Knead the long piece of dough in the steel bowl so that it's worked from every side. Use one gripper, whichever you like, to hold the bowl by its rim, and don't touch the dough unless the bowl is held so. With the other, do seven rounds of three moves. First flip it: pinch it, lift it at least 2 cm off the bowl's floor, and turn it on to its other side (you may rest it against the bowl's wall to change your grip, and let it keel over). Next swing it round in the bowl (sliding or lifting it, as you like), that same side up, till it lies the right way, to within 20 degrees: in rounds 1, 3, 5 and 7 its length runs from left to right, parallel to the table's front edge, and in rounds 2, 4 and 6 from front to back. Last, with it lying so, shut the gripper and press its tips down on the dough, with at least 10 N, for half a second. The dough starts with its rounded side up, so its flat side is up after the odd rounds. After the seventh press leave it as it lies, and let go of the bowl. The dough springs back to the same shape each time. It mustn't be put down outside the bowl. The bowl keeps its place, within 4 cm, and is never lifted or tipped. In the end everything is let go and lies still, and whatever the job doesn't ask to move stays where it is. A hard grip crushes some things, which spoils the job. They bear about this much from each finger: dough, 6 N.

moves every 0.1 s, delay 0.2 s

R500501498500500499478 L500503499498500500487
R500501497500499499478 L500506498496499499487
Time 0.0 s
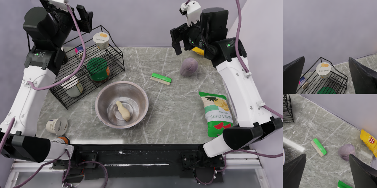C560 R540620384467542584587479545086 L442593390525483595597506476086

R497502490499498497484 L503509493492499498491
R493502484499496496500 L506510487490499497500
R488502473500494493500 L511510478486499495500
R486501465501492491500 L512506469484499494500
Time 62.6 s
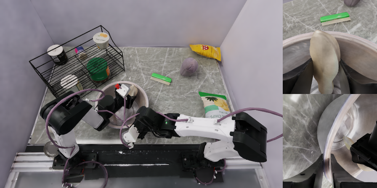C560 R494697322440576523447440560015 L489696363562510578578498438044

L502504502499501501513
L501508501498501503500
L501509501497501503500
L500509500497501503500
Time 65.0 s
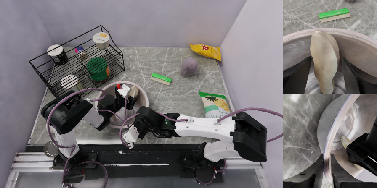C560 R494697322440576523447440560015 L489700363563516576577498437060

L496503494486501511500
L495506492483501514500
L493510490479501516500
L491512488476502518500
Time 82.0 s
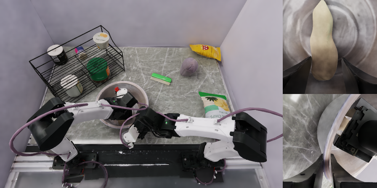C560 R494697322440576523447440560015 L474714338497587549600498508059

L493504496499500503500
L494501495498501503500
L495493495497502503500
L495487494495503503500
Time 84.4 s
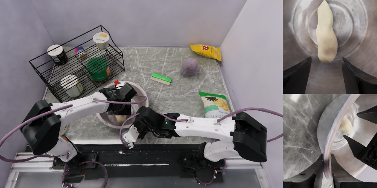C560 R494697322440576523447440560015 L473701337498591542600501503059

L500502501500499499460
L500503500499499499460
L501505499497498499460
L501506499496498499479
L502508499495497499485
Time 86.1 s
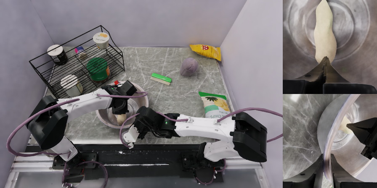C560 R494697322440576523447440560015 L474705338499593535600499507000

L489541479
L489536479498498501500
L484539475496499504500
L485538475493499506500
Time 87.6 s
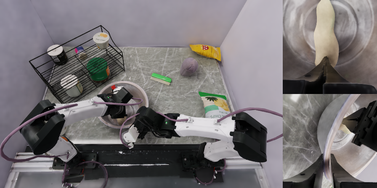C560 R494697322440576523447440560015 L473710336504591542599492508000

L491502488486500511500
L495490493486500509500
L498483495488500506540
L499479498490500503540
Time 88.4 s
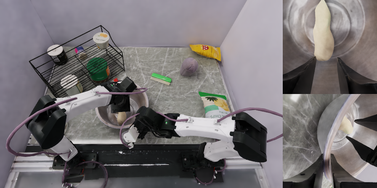C560 R494697322440576523447440560015 L475700338499595531600497510054

L496509494495501503500
L497509495496501503500
L498508496496500503500
L498508496497500503500
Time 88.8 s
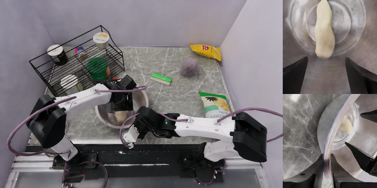C560 R494697322440576523447440560015 L474699338499596529600498510074

L498507497497500502500
L499504498
hold
hold
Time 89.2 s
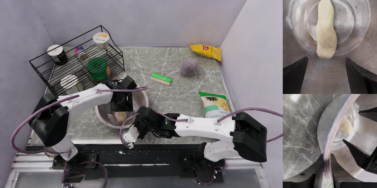C560 R494697322440576523447440560015 L474701337497596526600501509074

hold
L500502499498500500500
L501502498497501500500
L501505498495501499500
L502505499494501499500
L503508501494501498500
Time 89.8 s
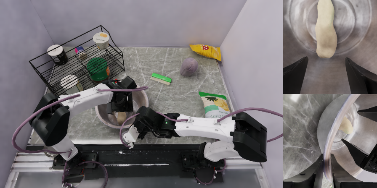C560 R494697322440576523447440560015 L474702336497597524600501509074

L504510502494501498500
L503515502494501498500
L504519504495501498500
L504519506497501497495
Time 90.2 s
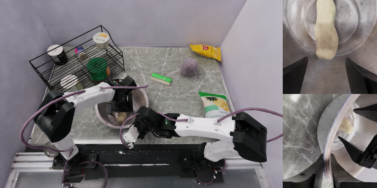C560 R494697322440576523447440560015 L473706336497599516600502509074

L505520506500501497495
L504518505501501497495
L502518501501501498495
L500516499500501499495
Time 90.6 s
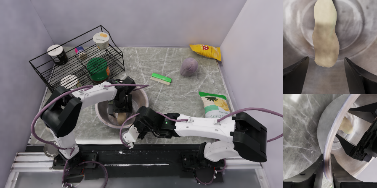C560 R494697322440576523447440560015 L474712337497599513600501509069

L499513499500501500495
L500508500500500500495
L500506500501500500495
L500504499501500500495
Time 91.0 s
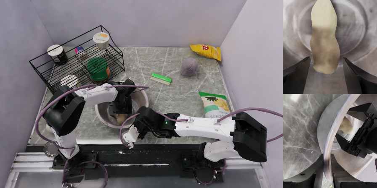C560 R494697322440576523447440560015 L474715337497599512600502509062

L500503500501500499495
L500503499500500499495
L500504498500500499495
L499503499500500500495
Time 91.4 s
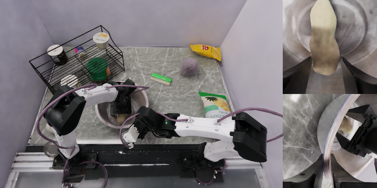C560 R494697322440576523447440560015 L474715337497599512600502509056

L500502500500500500495
L500500501501500500495
L500500500500500500495
L500500500500500500495
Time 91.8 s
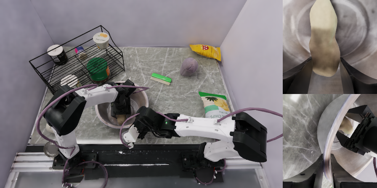C560 R494697322440576523447440560015 L474716336498599512600501509049

L500500500500500500495
L500500500500500500495
L500500500500500500495
L500500500500500500508
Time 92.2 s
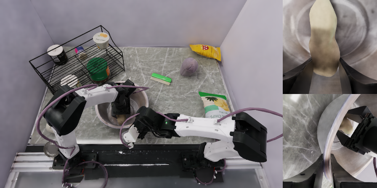C560 R494697322440576523447440560015 L474716336498599512600501509046

hold
L499499500
L499498500501501501500
L498494500
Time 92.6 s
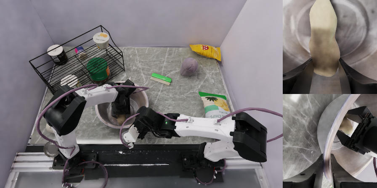C560 R494697322440576523447440560015 L474716336498599512600501509045

L498490500503502501500
L498484501505503501500
L498478502508505501500
L499471505512507501500
L500465507515508500500
L503463509518511499500
L504463509520512499500
L506463512523514498500
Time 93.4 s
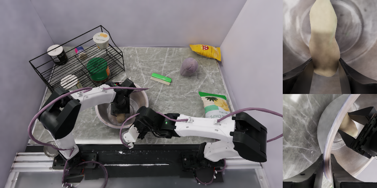C560 R494697322440576523447440560015 L473710338499598521600500503045

L509462516525515497500
L513463520528515495500
L516464524530516493500
L519466526531516491500
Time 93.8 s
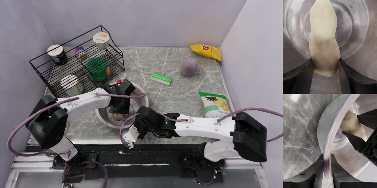C560 R494697322440576523447440560015 L474703339505593537599499490045

L522465529532516490500
L525462532532516488500
L528459534533516486500
L529456535534517485500
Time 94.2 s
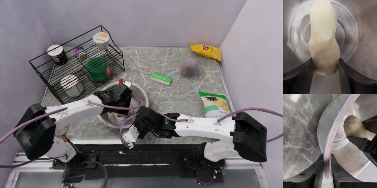C560 R494697322440576523447440560015 L476700342517583553597497474045

L529454535534517483500
L529455533534518482500
L527456533534518481500
L523460531533517481500
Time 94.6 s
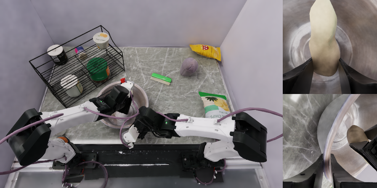C560 R494697322440576523447440560015 L480697347533568565591497458045

L522462530532517481500
L522463527528515483500
L521466526524513485500
L520472522519511488500
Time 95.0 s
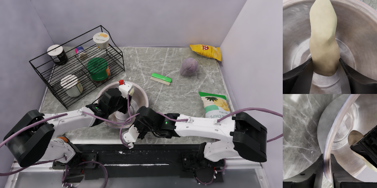C560 R494697322440576523447440560015 L481698352547552571584497446045

L516479518516509490500
L512483514512507492500
L510484511510505493500
L510480510509503493500
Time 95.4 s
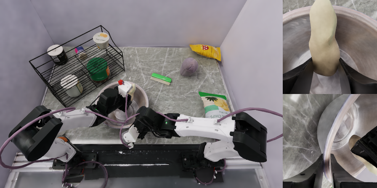C560 R494697322440576523447440560015 L483699355554545571580498440045

L510477510509503493500
L510477510509502494500
L509477509509502494500
L509478509509502494500
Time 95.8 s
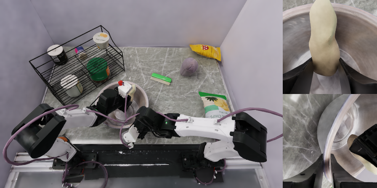C560 R494697322440576523447440560015 L483700356556545570579498439045

L509478509509502494500
L508479509508501494500
L507483507506501495500
L505486506505500496500
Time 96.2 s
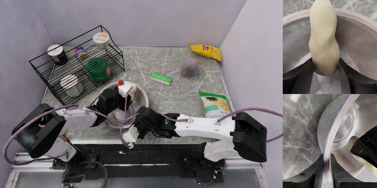C560 R494697322440576523447440560015 L484698357558541571578498438045

L504489505504500497500
L504494505503500497500
L504499506503500498500
L504506506
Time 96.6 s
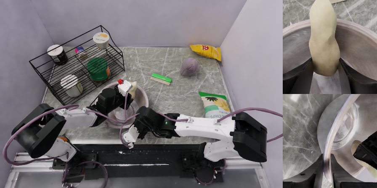C560 R494697322440576523447440560015 L485695358559535572578498437045

L504511506
L504514506
L503514505
L503511504
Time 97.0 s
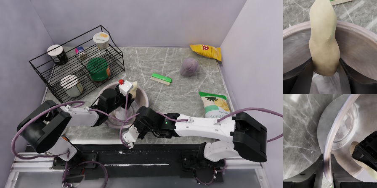C560 R494697322440576523447440560015 L486698360560535573578499437045

L502508502
L501507501500500500500
L500509501
L500509500
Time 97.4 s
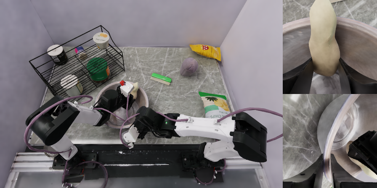C560 R494697322440576523447440560015 L487701361560534573578499437045

L499510499498500501500
L499510499
L499508499
L499507499
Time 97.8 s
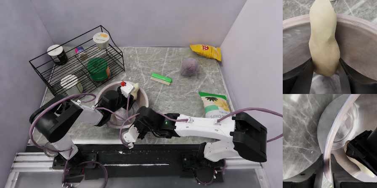C560 R494697322440576523447440560015 L487703361560535572577499437045

L498505499
L498503499499499501516
L498503498498499501516
L498504498498499501512
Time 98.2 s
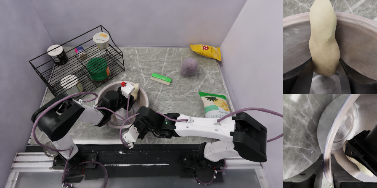C560 R494697322440576523447440560015 L488704361560534572577499437049

L497506497497499502500
L497506497497499502500
L497506497497499502500
L497506497497499502500
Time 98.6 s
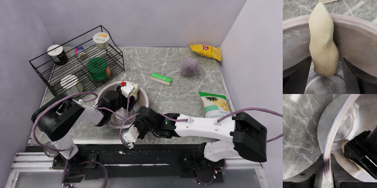C560 R494697322440576524447440560015 L488704361560534573577499437061

L498506498
L498504498
L499502499
hold
hold
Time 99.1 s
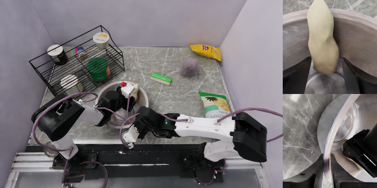C560 R494697322440576524447440560015 L487706361559537572577498437061

L500498501
L500497501
L501497501
L501497501
L501497500
L501497500
L501498500
L501498500
hold
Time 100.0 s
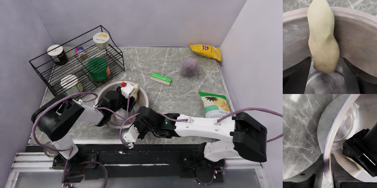C560 R494697322440576524447440560015 L487705361559537572578499437061

hold
L500502499499500501500
L499505497498500502500
L497508496495500504500
L496510495492500506500
L495510494488500509500
L496508495486501511500
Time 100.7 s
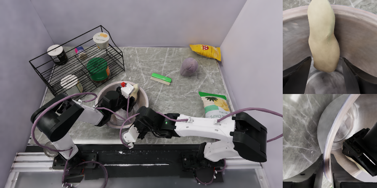C560 R494697322440576524447440560015 L486707360558540571578498437061

L497505495484501513500
L495507493481501515500
L493510490478501518500
L491511489476501520500
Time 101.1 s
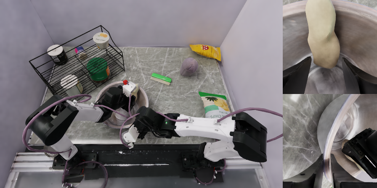C560 R494697322440576524447440560015 L486706360554553566578498437061

L491510488474501522500
L490510488473500523500
L490515487472501524500
L488521484470501525500
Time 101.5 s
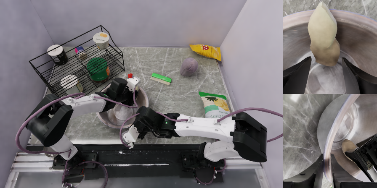C560 R494697322440576524447440560015 L487701361545570556579498438061

L488523483471501524500
L490519484472501523500
L492515486476502520500
L494514488478502518500
